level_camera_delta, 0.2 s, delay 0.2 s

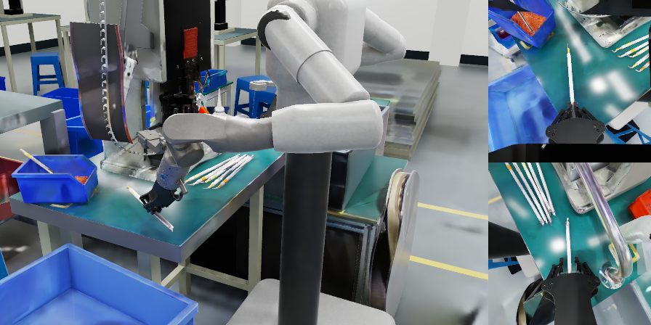R 74 526 1523, -41 85 -34, -64 0 77, 28. L -197 520 975, -34 80 49, 82 0 57, 6. Camera 818, 1 38 93, 100 -1 0

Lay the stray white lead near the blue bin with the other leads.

R500500500500500500499 L534497502500536500494
